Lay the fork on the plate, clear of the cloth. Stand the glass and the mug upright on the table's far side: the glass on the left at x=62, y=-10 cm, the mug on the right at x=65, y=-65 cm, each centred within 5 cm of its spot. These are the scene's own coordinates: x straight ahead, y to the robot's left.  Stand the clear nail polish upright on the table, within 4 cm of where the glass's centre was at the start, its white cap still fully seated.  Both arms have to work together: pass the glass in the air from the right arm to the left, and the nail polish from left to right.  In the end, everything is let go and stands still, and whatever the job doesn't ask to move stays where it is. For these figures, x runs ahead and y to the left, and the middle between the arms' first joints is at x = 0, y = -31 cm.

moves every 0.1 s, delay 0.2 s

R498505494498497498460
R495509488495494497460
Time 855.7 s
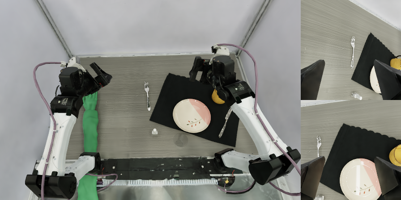C560 R552662380488546588598519504087 L439662373515545588584447512088

R490519474490487494470
R486527463486481491500
R483535450482475487500
R481540441479471485500
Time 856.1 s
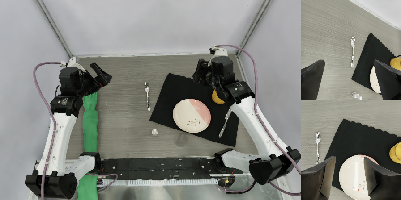C560 R550666376483553583598516510047 L439662373515545588584447512088

R481544436477469484500
R481547433476468483500
R483548432475467483500
R484548432475467483500
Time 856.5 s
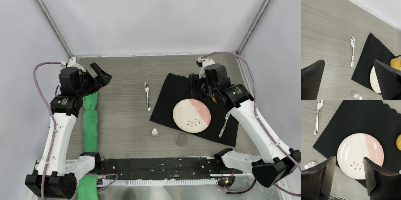C560 R543676361471571564594507535047 L439662373515545588584447512088

R486546434475468483500
R487547436475469483500
R489545441476472483500
R492540446478475485500
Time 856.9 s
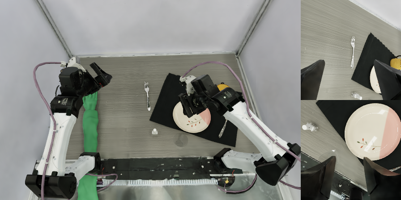C560 R536689342467587536579504562047 L439662373515545588584447512088

R496538458483481488500
R499538468487486492500
R502533480492492495500
R501526490496495498500
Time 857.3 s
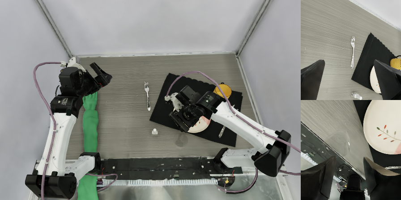C560 R533701328474596513564507576047 L439662373515545588584447512088

R497514498499497500500
R496507500
R496503500
R498503499
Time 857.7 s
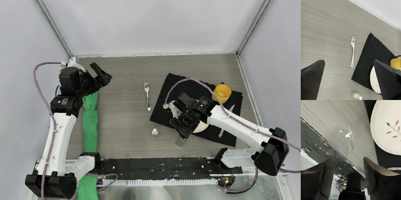C560 R534707326476597509563508578047 L439662373515545588584447512088

R499503498
R500503498
R500503498
R500503498
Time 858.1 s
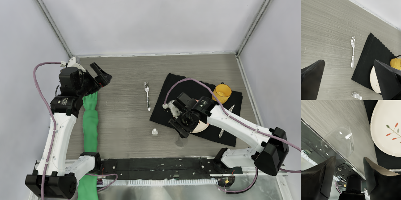C560 R533707327475596510562508578047 L439662373515545588584447512088

R500503498
R500503498
R500503498
R500503498
R500502498
R500501498
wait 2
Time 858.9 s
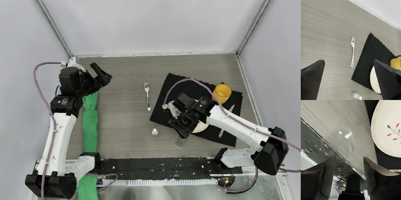C560 R533707326475597509561509578047 L439662373515545588584447512088

R500510499
R501519499
R502530499
R500533501
R497528503
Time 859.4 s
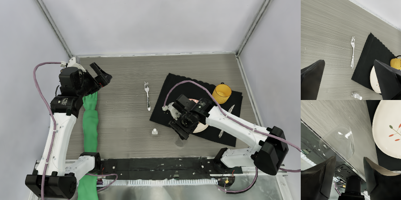C560 R534711325477597507561509579047 L439662373515545588584447512088

R495521506502501503500
R494511507502501503500
R494504506502501503500
R496500504502500502500
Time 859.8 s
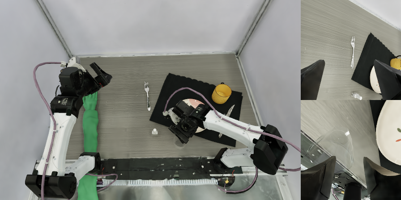C560 R535721324477597506561509579047 L439662373515545588584447512088

R498499503
hold
hold
hold
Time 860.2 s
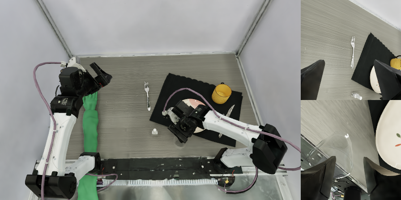C560 R533721325476597508561509579047 L439662373515545588584447512088

R500499501500501501460
R500499501500501501460
R500499500500501501465
R500499500500501500493
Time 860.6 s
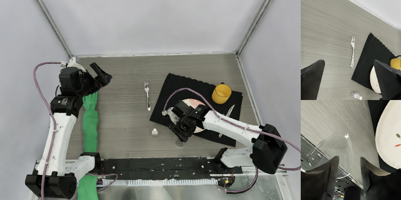C560 R533721325475597508561509579007 L439662373515545588584447512088

R500499500500501500494
R501499500500501500494
R500492502 L506504497502503501500
R499485503 L511507494504505503500
R498469506 L523514489508511506500
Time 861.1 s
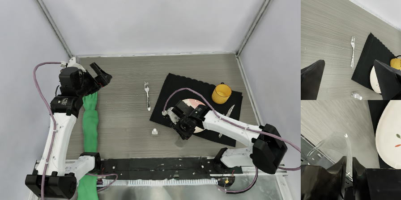C560 R533721325475597508561509579007 L439662373515545588584447512088

R496453510 L533512486514516509500
R492437517 L542513482520521511500
R493431519 L547514481524524513500
R491440526498504499494 L551515481526526514500
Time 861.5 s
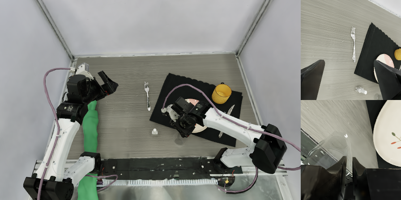C560 R531711329474596509560509579007 L448673367526544586588452499088

R490451532497506498494 L552515483528526514500
R485470543496509497494 L553514484529526514500
R480483553496511497494 L552514484530525513500
R477491556497511498494 L551510485530524511500
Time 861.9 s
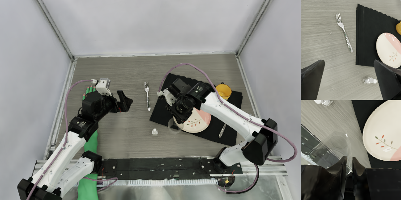C560 R525695340474596511564509576007 L466685357547535581587467464088

R477494556498512499494 L549507486529523510500
R480493549499512500494 L546505494527520508500
R483492543500512500494 L546505500524517506500
R489495534500510500494 L539503511519511503500
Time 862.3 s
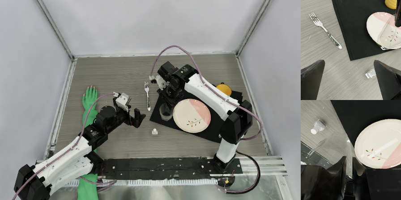C560 R515696359476597511570510571007 L482695349564528571576488436088

R493498528500508499494 L534498518515506499500
R498500519500506499494 L525488520513502496500
R500498514500505499494 L519484518511501494500
R503495508501504499494 L514478513510501494500
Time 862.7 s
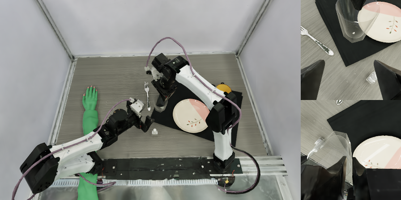C560 R510698368476596511573510567007 L491703351569528566570498428088

R503491506502504500494 L510476509509501494500
R504490505502504500494 L508477507507500494500
R504490504502504500494 L507479506506500495500
R504490504502504500494 L507481505506500495500
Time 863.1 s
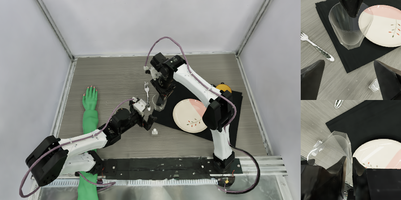C560 R509699370477597510574510567007 L493703353570524567569500428088

R504490504502504500494 L506482505505500496500
R504490504502504500494 L506483505505500496500
R504490504502504500494 L506484504505500497500
R504491504502504500494 L506484504505500497500
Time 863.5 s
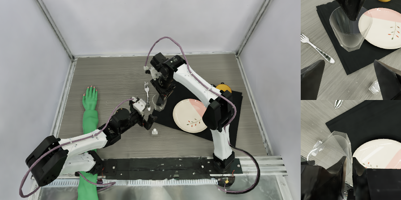C560 R510699370477597511574510567007 L493702354570523567569500428088

R504493503501503500494 L506484504505500497500
R503496501 L505484505504500497500
R502497499 L505484505504500497500
R501498499 L505485505504501496500
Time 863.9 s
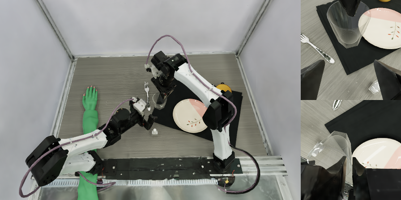C560 R510697371478597513576509565007 L493702354570523568569501428088

R501498499 L505485505504501497500
R501498499 L505485505504501497500
R501498499 L505486504504500497500
R500498499 L505486504504500497500
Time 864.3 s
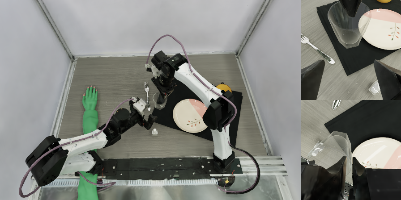C560 R510697371478597513576509564007 L493701354570522568569501428088

R501498500 L505486504503500497500
R501498500 L505487504503501497500
R500498500 L505487504503500497500
L505487504503500497500
L504487504503500497500
R500498500 L504487504503500497500
R500498500 L505487504503500497500
R500498500 L505487504503501497500
L511488510503501497500
R500498500 L517490515503500497500
L528492525503500497500
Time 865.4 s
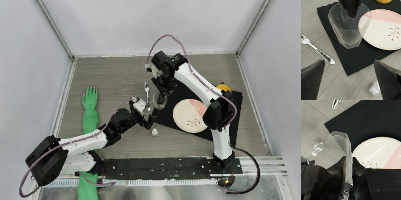C560 R511697371478597512576509564007 L494701354570522568569501428088

L535491531504500496500
L537488532505501495500
R500498500 L535485531505501495500
L528482524506501494500
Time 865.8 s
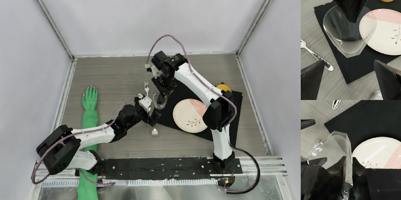C560 R511697371478597512576509564007 L501706361570525567569501428088

L522481519506500495500
L514483512505500495500
L510485508504500496500
L508485506504501496500
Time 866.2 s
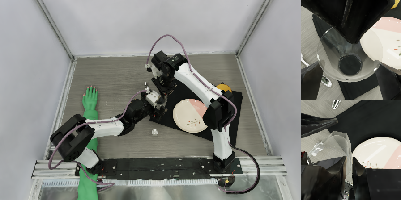C560 R511697371478597512576509564007 L507705366570523568569501428088

L507486505504501497500
L507486505503501497500
L506487505503500497500
L506487505503500497500
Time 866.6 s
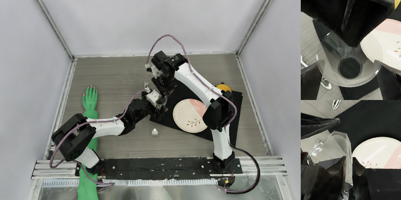C560 R511697371478597513576509564007 L507705367570522568569501428088

L506488504503500497500
L506488504503501497500
L506488504503501497500
L506488504503501497500
L506488504503500497500
L506488504503500497500
L505489504503500497500
L505491503502501498500
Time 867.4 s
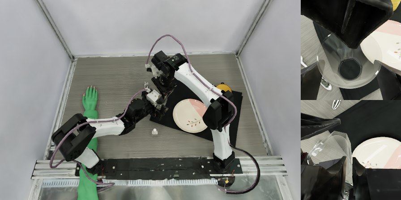C560 R511697371478597513576509564007 L508704367570521568569501428088

L504492502
L504493502
L504493503
L504493503
L504493503
L504493503
L504493503
L503494502
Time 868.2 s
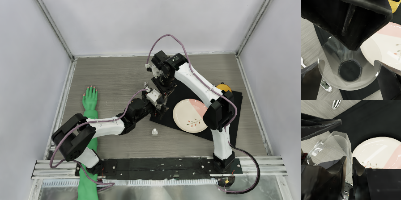C560 R511697371478597513576509564007 L508703367570520568569501428088

L502497501
hold
hold
hold
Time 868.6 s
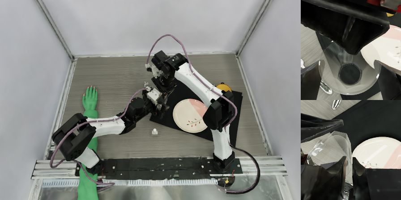C560 R511697371478597513576509564007 L509702368571519568569501428088

hold
hold
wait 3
L500500499500500500460
L500500499500500500460
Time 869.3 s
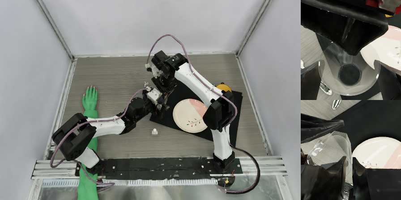C560 R511697371478597513576509564007 L509701368571518568569501428088

L499500500500500500460
L499500500500499500460
L499501500500499500460
L499501500500499500460
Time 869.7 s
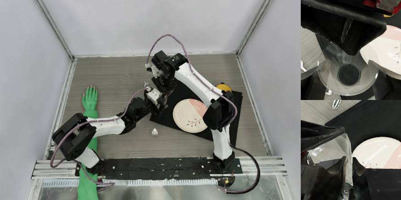C560 R511697371477597513576509564007 L509701368571518568569501427066

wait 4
R500500500500500500534
R500500500500500500534
R500500500500500500529
hold
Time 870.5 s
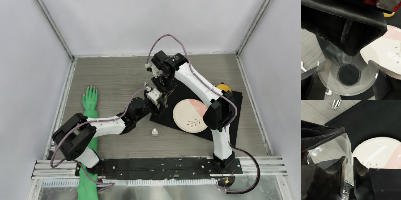C560 R511697371477596513576509564037 L509702368571519568569501428066

R500502499 L499498499
R500503499 L500498499
R500503499 L500498499
R500495499501500501500 L500498499
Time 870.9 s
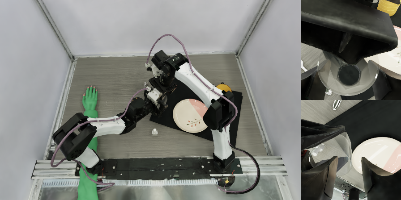C560 R510696371477596514576509564039 L509702368571519568569501428066

R500488500502500502500 L500498499
R501475500505500504500
R501463501508500506500 L499498499
R509463503510502507500 L491498502
R516467505511505507500 L482498504
R532485511510510505500 L466500517500497500490
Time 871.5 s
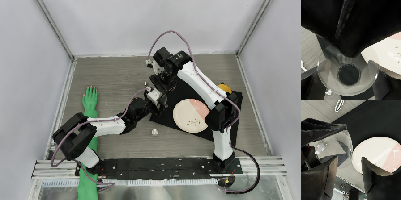C560 R511687371472594520576509565039 L509702368571519568569501428066

R542503517510513503500 L452499530501494499490
R552519525510517501500 L445496551502489498490
R557525533512520501500 L446497561503487498490
R560524538515522501500 L451499568503486498490
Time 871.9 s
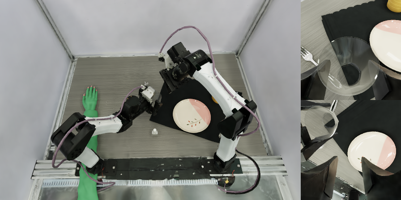C560 R522681371470590530581508558039 L499705374566522572574501432066

R562522540517522501500 L455501574503485499490
R562520541518522501500 L456496578505485498490
R563519541518522501500 L455491579506484498490
R563520541518522501500 L453490580507483498490
